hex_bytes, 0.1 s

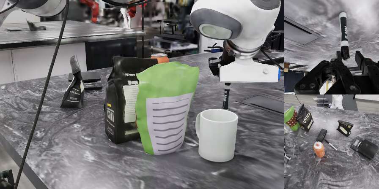R 252 236 916, 2 68 73, -100 0 3, 33. Camera 354, 0 30 95, 100 0 0

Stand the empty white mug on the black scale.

8007FB7918008008008A6
